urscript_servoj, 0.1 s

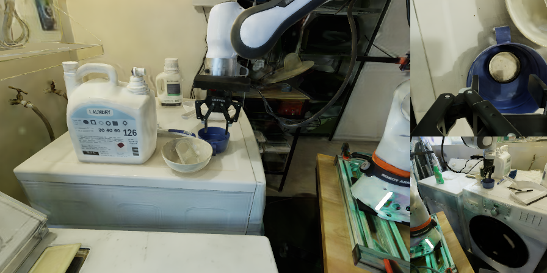R joints -1 3 16 -124 8 127 84, 522 158 192, -4 12 -99, 96 27 -1, 63. Camera 323 689 479, 36 -80 -48, -90 -42 3
servoj([-0.0232, 0.0602, 0.2735, -2.1612, 0.1327, 2.2234, 1.4585])
rq_move(74)

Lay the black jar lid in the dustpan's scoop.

servoj([-0.0212, 0.0767, 0.2750, -2.1421, 0.1428, 2.2297, 1.4821])
rq_move(72)
